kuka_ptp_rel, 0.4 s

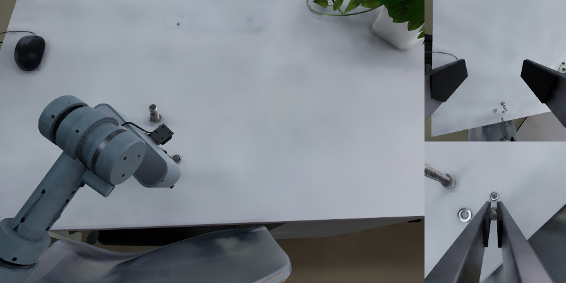R joints -5 85 52 -75 24 86 11, 592 -103 78, 27 13 -95, 42 -91 -1, 8. L joints -14 37 -32 -110 121 -90 40, 463 419 226, 33 1 -94, 94 0 33, 88. Camera 583 -315 631, 20 35 -91, 93 -36 6

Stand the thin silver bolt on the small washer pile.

R: PTP_REL {A1 -0.12, A2 0.14, A3 0.01, A4 1.03, A5 -0.15, A6 -0.97, A7 -0.37}
R: GRIP(0.0)
